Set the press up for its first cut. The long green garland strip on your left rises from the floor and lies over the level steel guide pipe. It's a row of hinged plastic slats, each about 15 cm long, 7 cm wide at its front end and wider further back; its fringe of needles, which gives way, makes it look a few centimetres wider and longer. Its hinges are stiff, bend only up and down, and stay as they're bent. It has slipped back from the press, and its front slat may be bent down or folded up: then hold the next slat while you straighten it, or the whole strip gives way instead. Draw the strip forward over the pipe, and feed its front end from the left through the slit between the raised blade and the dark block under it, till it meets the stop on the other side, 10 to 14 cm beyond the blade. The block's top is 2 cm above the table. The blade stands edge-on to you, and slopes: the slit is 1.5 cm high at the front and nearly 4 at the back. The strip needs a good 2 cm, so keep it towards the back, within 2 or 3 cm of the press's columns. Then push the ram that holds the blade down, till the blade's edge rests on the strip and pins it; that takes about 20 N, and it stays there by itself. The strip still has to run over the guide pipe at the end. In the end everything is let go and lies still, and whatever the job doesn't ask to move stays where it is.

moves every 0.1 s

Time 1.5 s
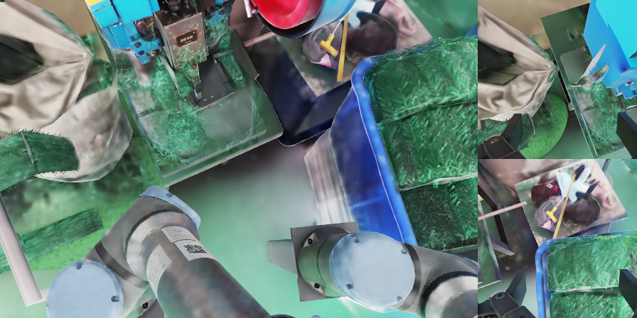C574 R611585338495589546599500511088 L424582322495588547599500512088

R491505495499499500460 L498509499498503501500
R483511491498498500460 L495518498496505503500
R468520482497497499460 L491535496493510505500
R460526477496496499460 L489545494491513507500
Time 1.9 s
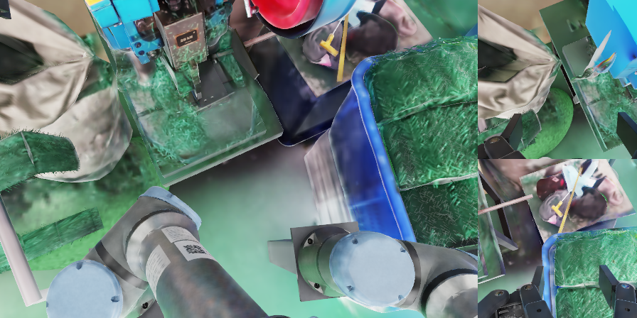C574 R603590334495590544599500513051 L422590321495590542600504503088

R453529473496495498460 L488552493489516508500
R453529474495495499460 L487551493489516508500
R453529474496495499466 L487551494489516508500
R454529474495495499482 L487551494490515507500
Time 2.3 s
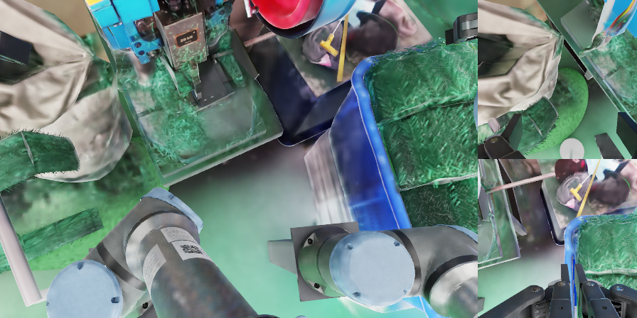C574 R586600324493592538598499519005 L417609318493595531597514482088

R454529474496495498492 L488552494490516508500
R453529474495495498500 L487552493490516508500
R453529474496495499500 L487551493489516508500
R453529474496495499500 L487551493489515508500
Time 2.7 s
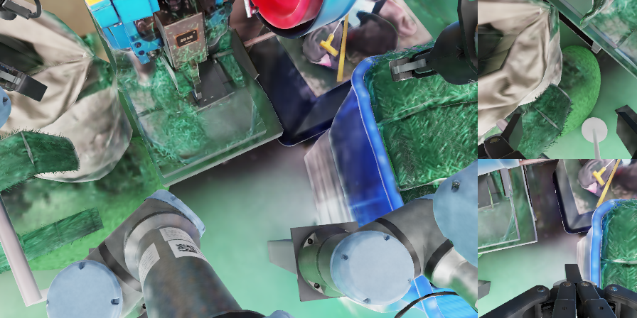C574 R571610315493594533597499525000 L413626316489597521591519463088

R454529474496495499500 L487551494489515508500
R454529474495495499500 L487552494489515508500
R454529474495495499500 L487551493489515507500
R453529474496495499500 L487551493489516507500
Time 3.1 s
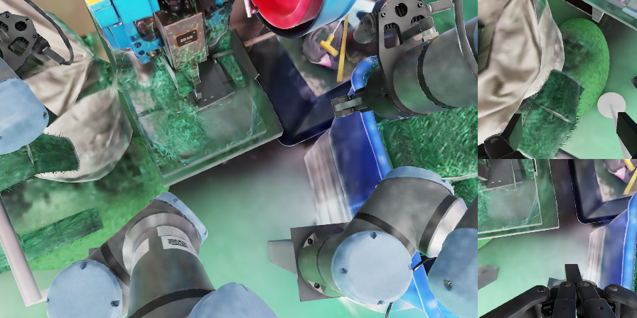C574 R554620306492596527595499531000 L408644314482598510580521444088

R453529474496495498500 L487551493490516507500
R454529474496495498500 L487552494489516508500
R454528475496495499500 L488551493489515508500
R454528475496495499500 L488551493489515508500
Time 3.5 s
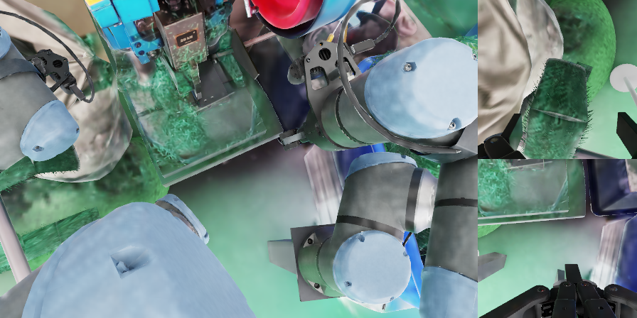C574 R535632295492598521593499538000 L403665311472596501563519425088

R456523483498495500500 L488549493490515507500
R458518490501496501500 L488548494490515507500
R463507504506497503500 L490540495492512506500
R465500513510498505500 L492533496493510505500
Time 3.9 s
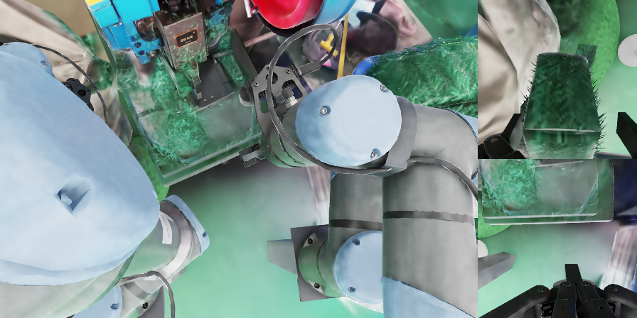C574 R520637293489597523591500542000 L399681309464593495548514413088

R469490527514499507500 L495521497496506503500
R471485534517499508500 L497514498497505502500
R474481538518500508500 L499506499
R475481536518500508500 L499503499
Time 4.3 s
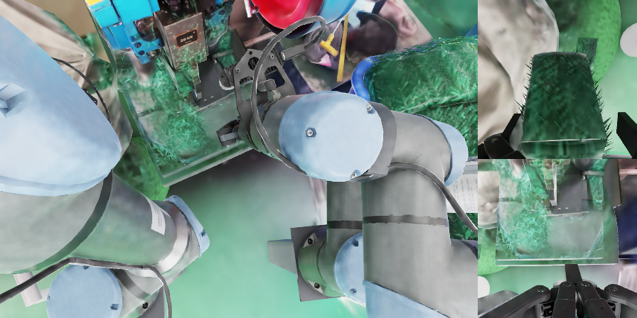C574 R510633303480590540590501543000 L397686308461592494543513410088

R479484530514500507500
R482487525512500505500
R489492517508500503500
R493495512506500502500
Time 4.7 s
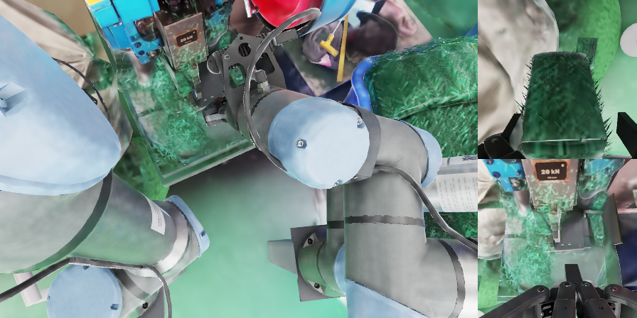C574 R503627313474580554590500543000 L397686308461592494542513410088

R497498505
R499500502
hold
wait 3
L497509500
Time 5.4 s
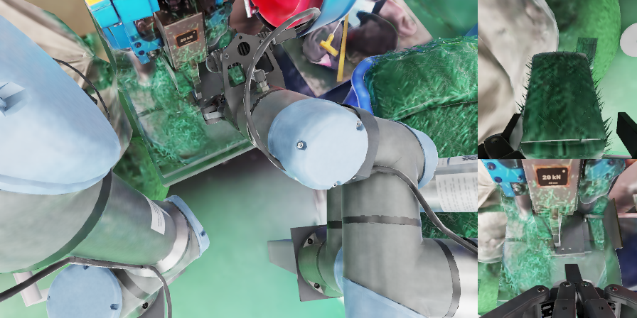C574 R503627314473579555590500543000 L397687308461592494542513410088

L493518501501501501500
L486536501
L482546501502503501500
L482546500
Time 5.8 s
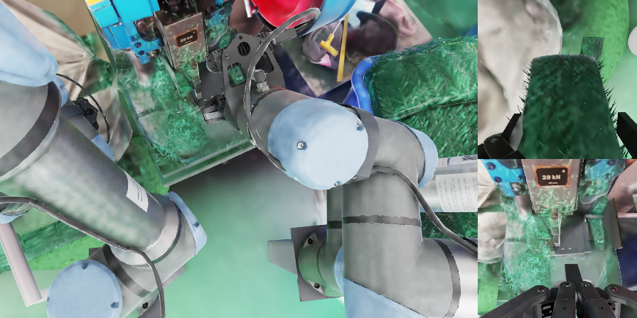C574 R503627314473579555590500543000 L392699309460592497540515410088

L485538500502502500500
L488527500
L490522500
L492515500
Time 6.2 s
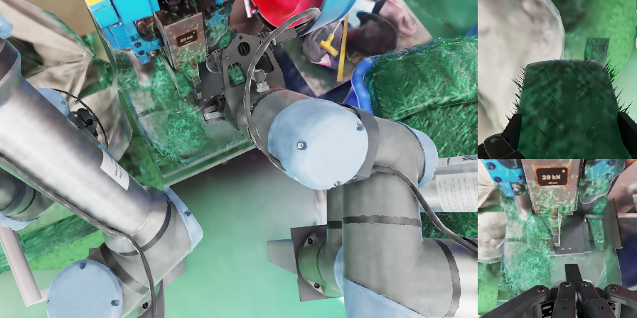C574 R503627314473579555590500543000 L388709308460592498540516409088

L493512500
L495507501
L496505501
L498502501
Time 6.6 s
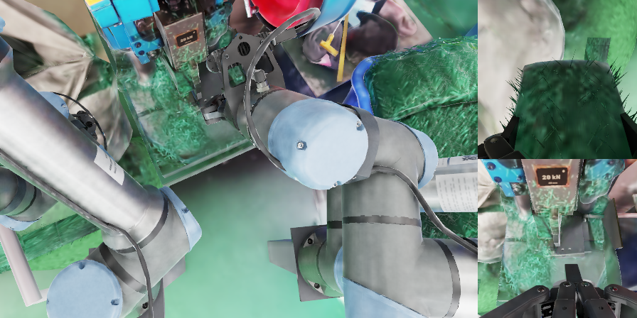C574 R503627314473579555590500543000 L386712308460592498540516409088

hold
hold
hold
L500500501500500500460
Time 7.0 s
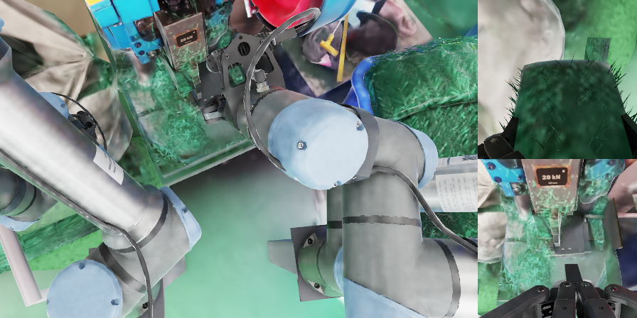C574 R503627314473579555590500543000 L386712308460592498540516409088

L500500501500500500460
L500500501500500500460
L500500500500500501460
L500500500500500501460
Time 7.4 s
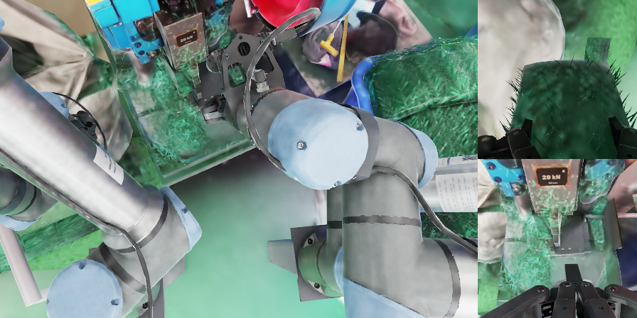C574 R503627314473579555590500543000 L386713308460591498540516410064

L500500500500500500460
L500499500500500500460
hold
hold
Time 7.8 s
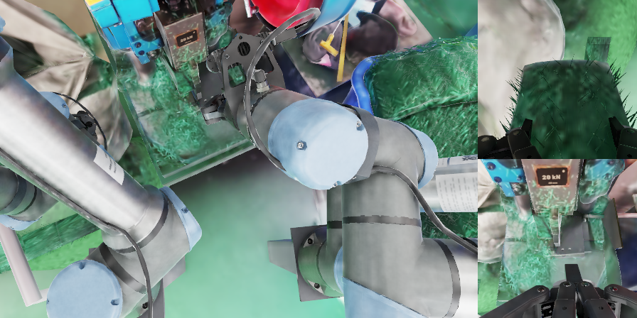C574 R503627314473579555590500543000 L386712308460591498539516409064

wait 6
L502500501501500498490
L504500502502501496490
L508499503503502491490
L510497504504502489490
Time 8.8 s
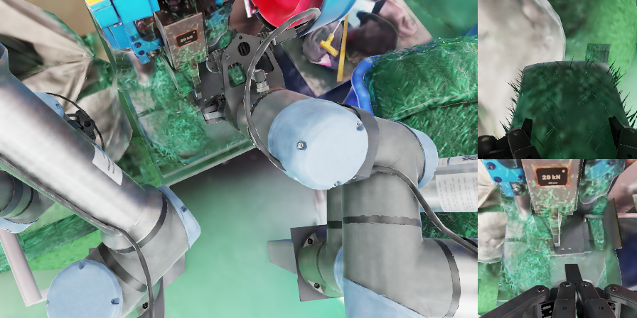C574 R503627314473579555590500543000 L388712309465594501539516409064

L512496505505502487490
L513496505506502487490
L513496504506502487490
L512495504506502487490
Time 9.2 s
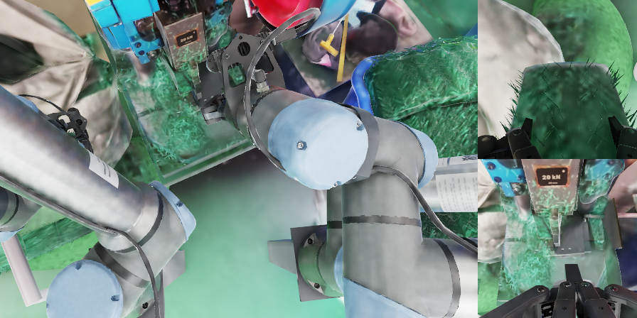C574 R503627314473579555590500543000 L392711311481598509539516409064

L511495504505502488490
L511495503505502489490
L509496503504501491490
L508496502503501492490
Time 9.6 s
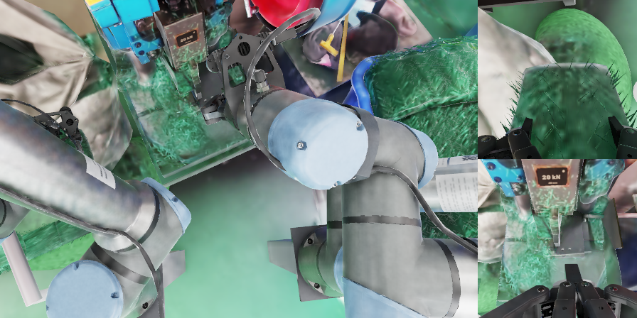C574 R503627314473579555590500543000 L395709312494599515539516409064

L505498502502501494490
L503498501502501496490
hold
hold
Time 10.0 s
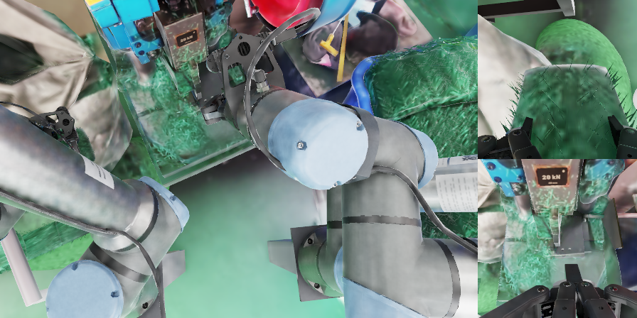C574 R503627314473579555590500543000 L396708312498599516539516409063

hold
hold
L505498501501500497490
L509497503502501494490
L516495506505502489490
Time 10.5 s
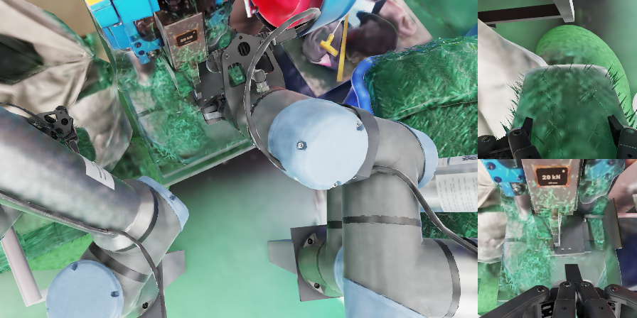C574 R503627314473579555590500543000 L398707313503598518539516409063

L521493509506503485490
L525491510507503483490
L526490510507503483490
L525490508507503483490
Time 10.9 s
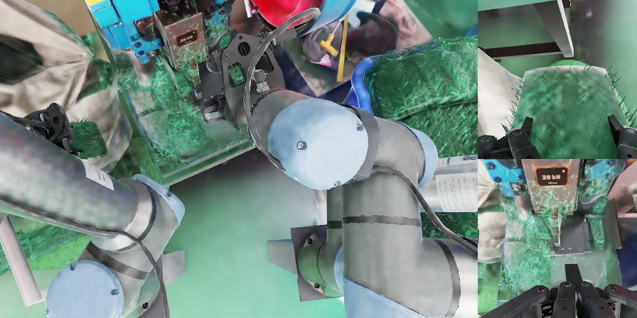C574 R503627314473579555590500543000 L406704316523594526539516409063

L524489509508503482490
L523488508508503482490
L522487508508503482490
L521485507507503482490
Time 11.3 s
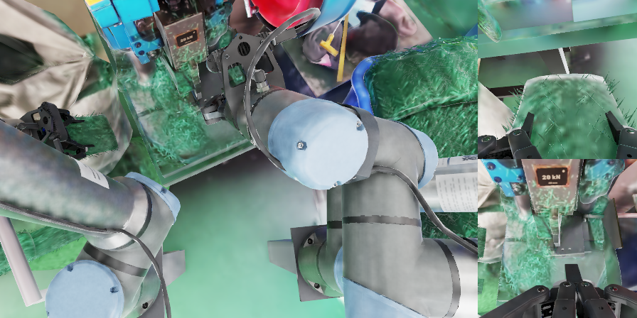C574 R503627314473579555590500543000 L415700319544583534539516409063

L520485508507503482490
L520485507508503481490
L520485507508503481490
L519485505508503482490
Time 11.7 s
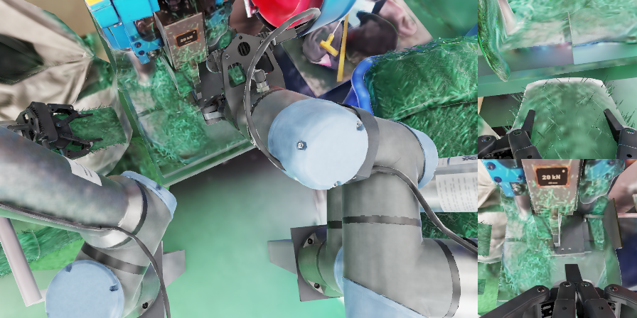C574 R503627314473579555590500543000 L421694322563567539539516409063

L518486505507503483490
L514488503506502485490
L511490503505502487490
L507493501503501492490
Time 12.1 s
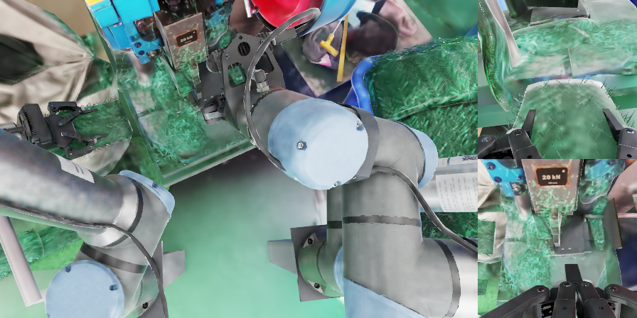C574 R503627314473579555590500543000 L426690323574553542540516410063

L505496501502501495490
L503499500
hold
hold
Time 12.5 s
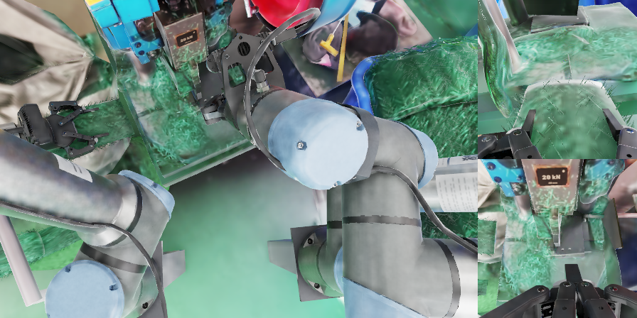C574 R503627314473579555590500543000 L427689323576549542540516410063

hold
L501500500500500498490
L501500500501501496490
L502499500502501493490
L502499500503502492490
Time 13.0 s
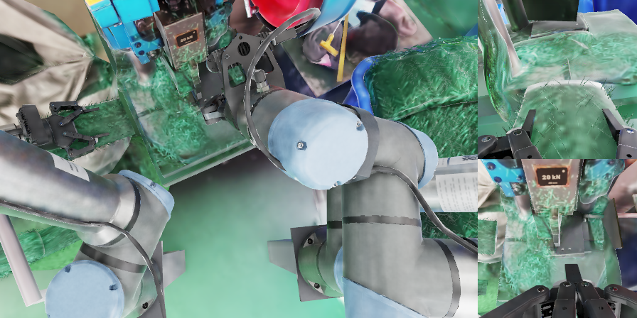C574 R503627314473579555590500543000 L427688323579544542539516409063

L502499500504501491490
L501499500504502491490
L501499500504501491490
L501499500503502491490
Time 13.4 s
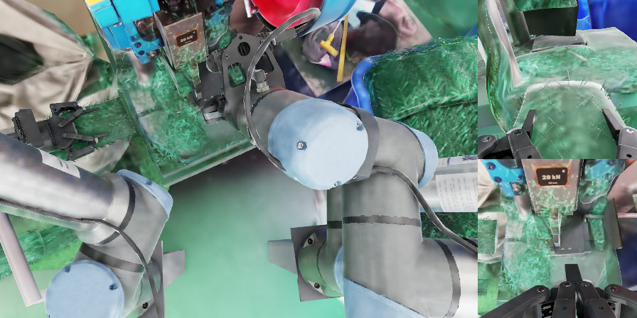C574 R503627314473579555590500543000 L428688324584533542539516409063

L501500500503501492490
L501500500503501493490
L501500500502501496490
L501500500501501497490
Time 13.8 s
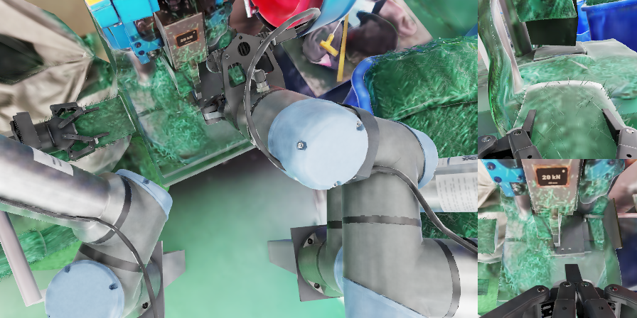C574 R503627314473579555590500543000 L428687324587525543540516410063

hold
hold
hold
hold
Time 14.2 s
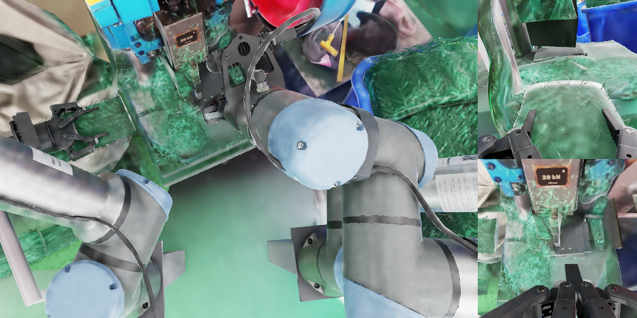C574 R503627314473579555590500543000 L428687324587524542540516410063

L501500500500500500525
L501500500500500500525
L501500500500500500525
L501500499500500500519
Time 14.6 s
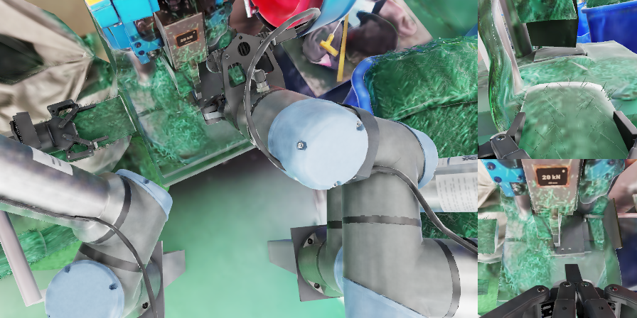C574 R503627314473579555590500543000 L428687324587524543540516410085

L501500499500500500507
hold
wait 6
L499496499499500502500
L498491499498500504500
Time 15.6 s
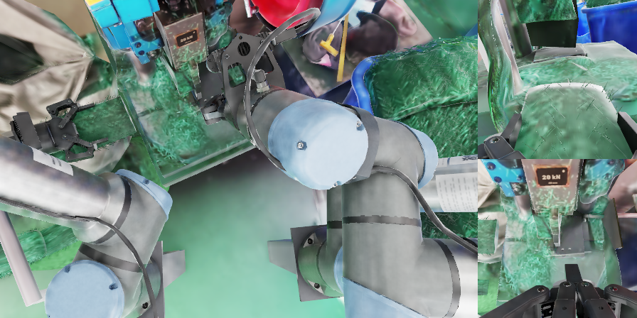C574 R503627314473579555590500543000 L428687324587524543540515410088

L495482498496499507500
L493476496494499509500
L481478490492498512500
L470483485491498514500
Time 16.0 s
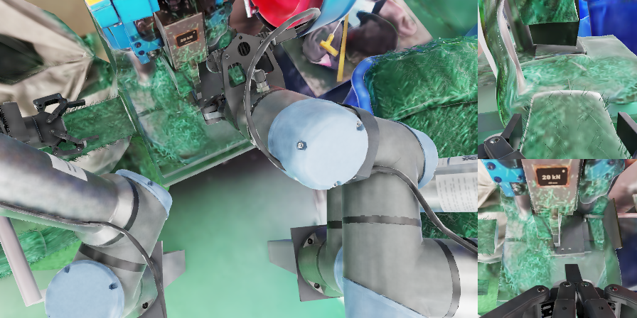C574 R503627314473579555590500543000 L424679322582539542540513409088

L458488479490498516500
L454489477489498516500
L450490475488498517500
L450491476488498517500
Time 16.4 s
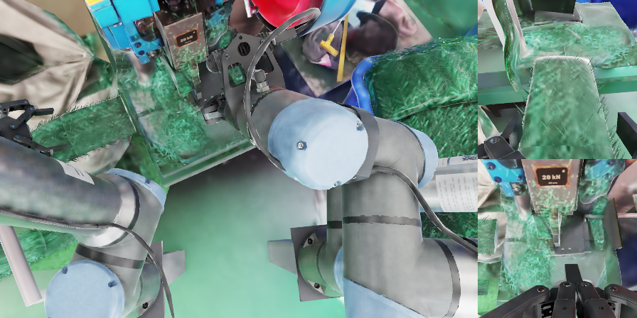C574 R503627314473579555590500543000 L408675313571560537540508409088

L450490476488498517500
L450490476489497516500
L452490476489497516500
L454491477489498515500
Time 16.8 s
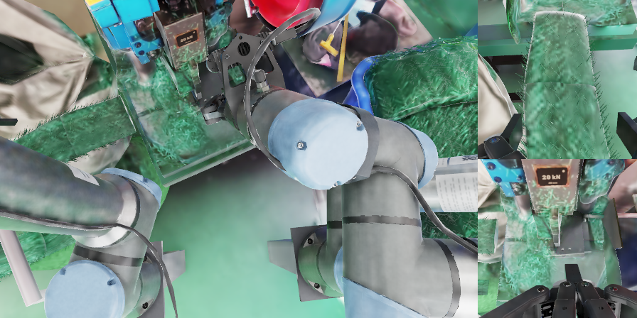C574 R503627314473579555590500543000 L390672305556577529542503409088

L461492481491499513500
L467493484493499511500
L479495489495499507500
L485496493497499505500
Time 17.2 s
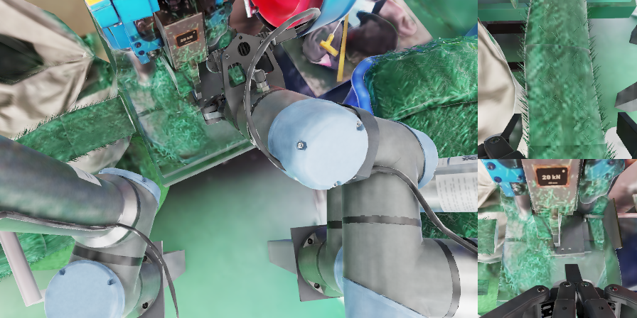C574 R503627314473579555590500543000 L380670299546586522543500410088

L493498497
L496499498
hold
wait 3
L500509500
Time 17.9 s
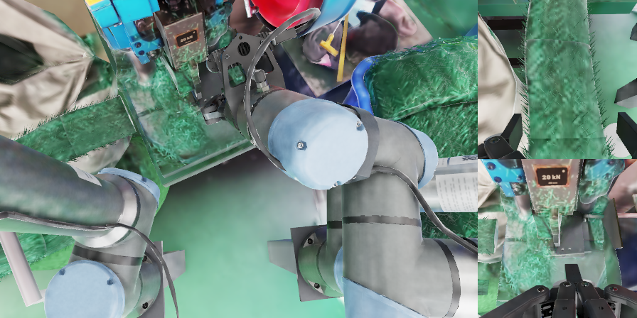C574 R503627314473579555590500543000 L379670299545587522543501410088

L501518500499499500500
L502536501
L503547501500497500500
L503548501
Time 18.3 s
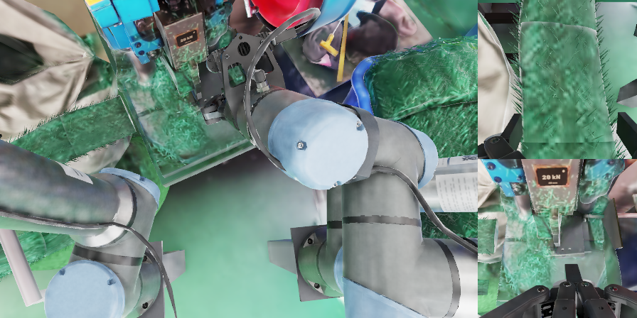C574 R503627314473579555590500543000 L379683299544587523545500411088

L503540501
L502529501
L503524501
L502518502
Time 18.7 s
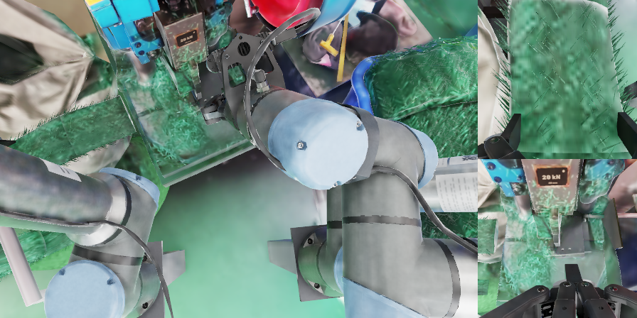C574 R503627314473579555590500543000 L380693299544587523546501411088

L502516502
L501510501
L502507500
L501503500
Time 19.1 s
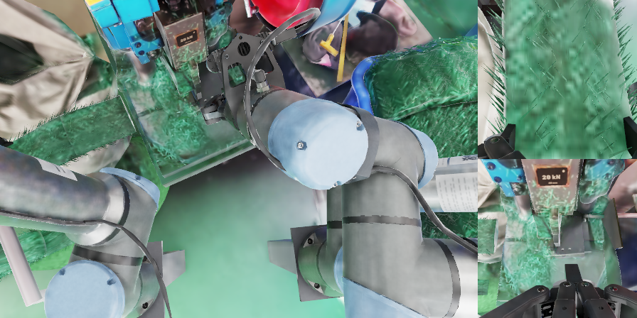C574 R503627314473579555590500543000 L380697299544587523546501411088

L501502500
hold
hold
L500501501500500499460
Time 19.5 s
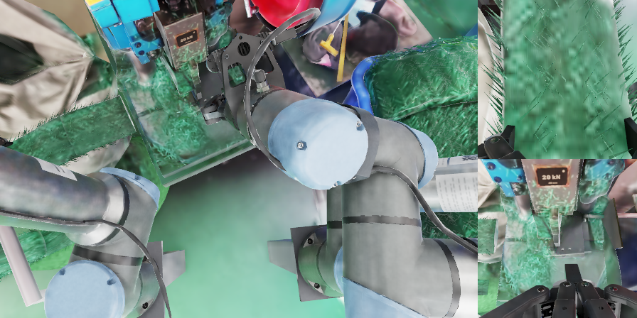C574 R503627314473579555590500543000 L380697299544587523546501411087

L500501501500500499460
L500500501500500500460
L500500500500500500460
L500500500500500500460
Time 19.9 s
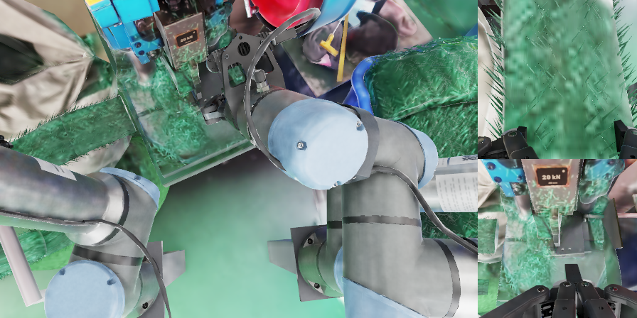C574 R503627314473579555590500543000 L380697299544587523546500411069

L501500500500500500460
L501500500500500500460
hold
hold
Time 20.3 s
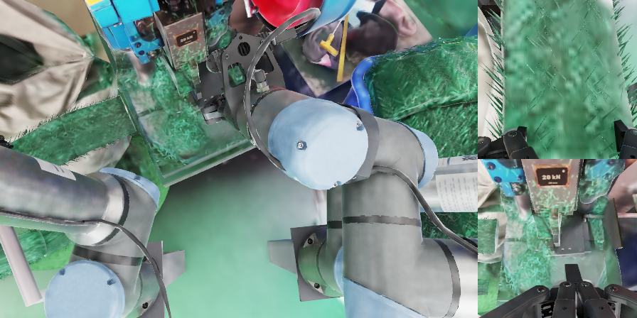C574 R503627314473579555590500543000 L380697299544587523546500411069

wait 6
L501495504
L502490508
L509485517
L515483522
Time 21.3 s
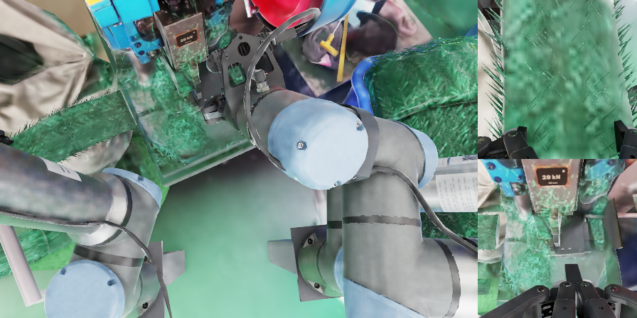C574 R503627314473579555590500543000 L381695302545587523546500411069

L528488525500499500490
L537493524500498500490
L543498524
L544498524500498501490
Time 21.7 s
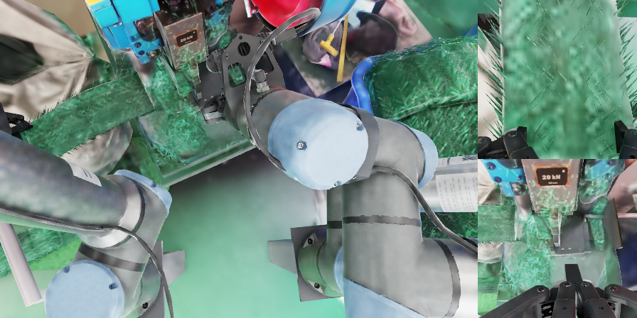C574 R503627314473579555590500543000 L393692311544587524547500412069

L541499523
L539498521500498500490
L530498516
L525498512
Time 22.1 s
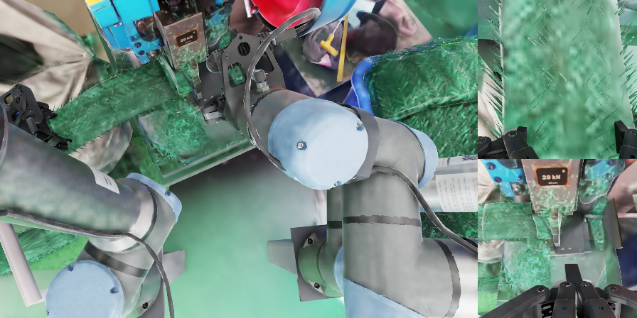C574 R503627314473579555590500543000 L408691319543587524549500413069

L521499510
L521498510
L522498510
L521498509
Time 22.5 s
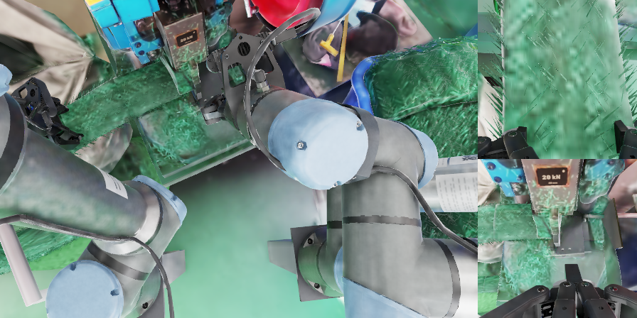C574 R503627314473579555590500543000 L413691322543587524549500413069

L520499509
L500500500
L500500500500500500490
L499500500
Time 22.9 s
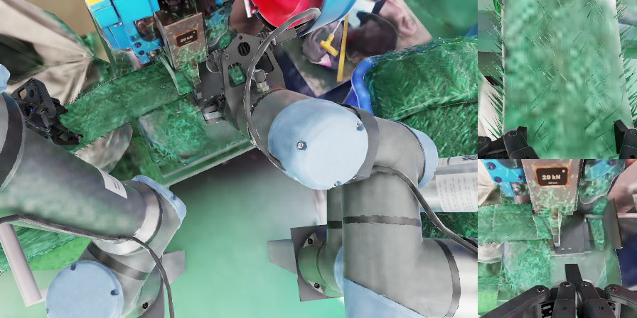C574 R503627314473579555590500543000 L413691321543587524549500413069

L492500496
L488500493
L491500496
L496500498
